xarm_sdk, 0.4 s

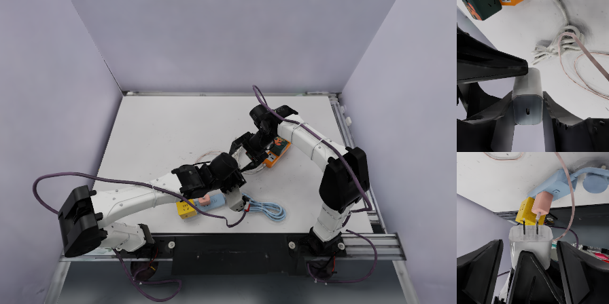R 259 -20 164, -13 52 -84, -70 -65 -29, 58. L 243 -7 164, 45 -53 -72, -30 67 -68, 28. Camera -112 12 853, 52 0 -86, -1 -100 0
right.set_servo_cartesian([258.9, -19.7, 163.8, -160.8, 26.8, -38.0])
right.set_gripper_position(537)
left.set_servo_cartesian([242.5, -7.1, 164.4, -136.7, 8.2, -148.1])
left.set_gripper_position(257)

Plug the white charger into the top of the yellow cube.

right.set_servo_cartesian([254.1, -36.8, 183.8, -162.6, 28.0, -37.8])
right.set_gripper_position(546)
left.set_servo_cartesian([229.8, 20.5, 153.9, -140.0, 4.3, -141.4])
left.set_gripper_position(0)
